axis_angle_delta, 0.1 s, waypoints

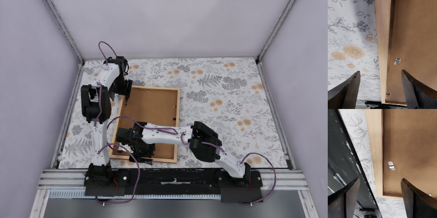R 96 100 45, -10 2 -99, 99 -8 -10, 65. L 414 282 49, 0 11 -99, -8 -99 -11, 65. Camera -158 19 959, 49 2 -87, 1 -100 -2

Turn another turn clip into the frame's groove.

right position: 0.0 -0.5 -2.4; rotation: -0.82 0.19 0.54 0.7; gripper: 6.6
left position: -0.2 -0.2 -2.8; rotation: -0.26 0.54 0.80 0.5; gripper: 6.6
